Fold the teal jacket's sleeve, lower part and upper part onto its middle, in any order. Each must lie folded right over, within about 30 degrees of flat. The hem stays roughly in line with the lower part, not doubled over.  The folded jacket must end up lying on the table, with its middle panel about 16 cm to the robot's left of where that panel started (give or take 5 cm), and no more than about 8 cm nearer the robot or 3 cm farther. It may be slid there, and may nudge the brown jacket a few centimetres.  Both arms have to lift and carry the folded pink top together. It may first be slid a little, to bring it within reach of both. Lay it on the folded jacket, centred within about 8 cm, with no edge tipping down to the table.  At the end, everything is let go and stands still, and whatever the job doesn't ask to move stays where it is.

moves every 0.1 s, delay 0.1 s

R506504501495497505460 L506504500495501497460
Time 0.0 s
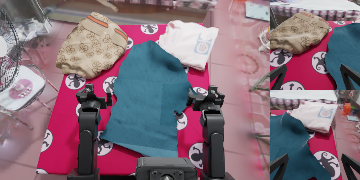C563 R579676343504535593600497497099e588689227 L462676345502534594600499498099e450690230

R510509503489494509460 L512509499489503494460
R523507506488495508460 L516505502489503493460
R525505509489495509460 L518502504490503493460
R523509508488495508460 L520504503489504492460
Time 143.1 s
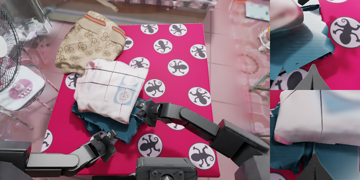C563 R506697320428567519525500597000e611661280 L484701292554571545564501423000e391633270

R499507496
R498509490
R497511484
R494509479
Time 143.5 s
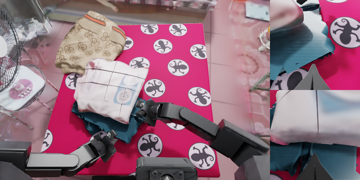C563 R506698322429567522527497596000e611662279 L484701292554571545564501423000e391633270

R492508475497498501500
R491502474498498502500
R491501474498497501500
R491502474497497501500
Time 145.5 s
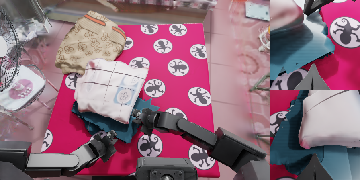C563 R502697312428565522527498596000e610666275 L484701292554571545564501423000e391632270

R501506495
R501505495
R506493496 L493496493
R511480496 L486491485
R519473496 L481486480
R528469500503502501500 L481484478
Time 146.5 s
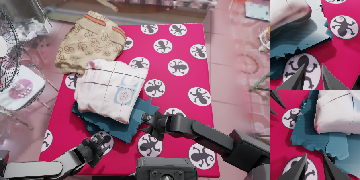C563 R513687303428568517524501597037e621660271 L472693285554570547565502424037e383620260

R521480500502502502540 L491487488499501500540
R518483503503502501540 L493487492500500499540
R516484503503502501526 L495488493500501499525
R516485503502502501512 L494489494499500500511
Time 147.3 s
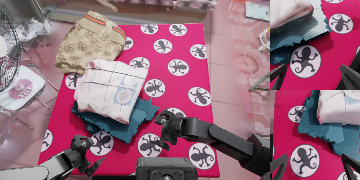C563 R523681298429568517524501597099e631653265 L465686281553571546565501424099e378609251

R512488505502502501500 L498492496
R511488506503502500500e508495492 L498492496
R508489506503502501500e506497494 L499493497
R505490507503502502500 L500495498
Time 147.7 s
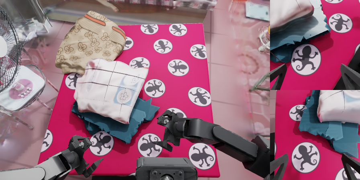C563 R525680297429568517524502597099e633652263 L464685280553571546565501424099e378606250

R505491508503502501500 L502495498
R506492509503502500500 L502496498
R505492508503502500500 L502496498
R505492509503502501500 L502496498
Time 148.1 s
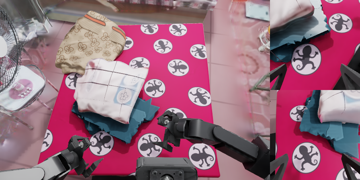C563 R526680297428568517524501597099e633652263 L464685280553571546565501424099e378606250

R504493507 L501498498
R503496505
R501497503
R500498502
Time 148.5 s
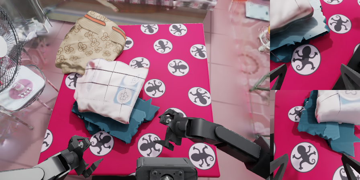C563 R527679298428567519525500597099e634652262 L464684280554571546564501424099e378605249

hold
hold
hold
hold
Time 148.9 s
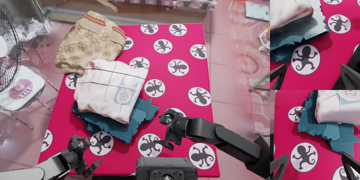C563 R527678298428567519526500597099e634652262 L464684280554571546564501424099e378605249

hold
hold
hold
hold
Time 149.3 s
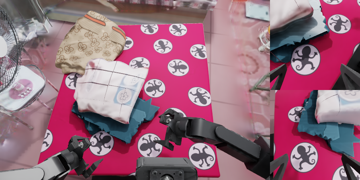C563 R527678298428567519526500597099e634652262 L464684280554571546564501424099e378605249

hold
hold
hold
hold
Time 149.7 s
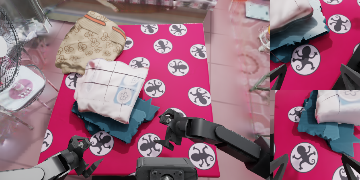C563 R527678299428567519526500597099e634652262 L464684280554571546564501424099e378605249

done
